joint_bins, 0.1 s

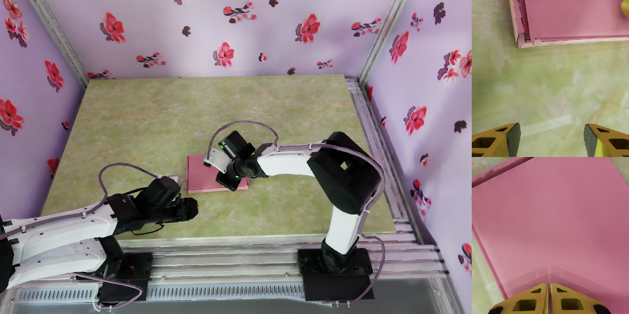R joints 46 101 55 -12 -9 -16, 263 13 42, 23 50 -84, 91 -41 1, 0. L joints -53 57 20 -17 -4 -51, 158 113 48, 40 -42 -81, -10 -90 42, 48. Camera -181 -34 848, 54 0 -84, -2 -100 -1

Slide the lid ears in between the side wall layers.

128 128 128 128 128 128 0 117 147 132 133 110 128 125
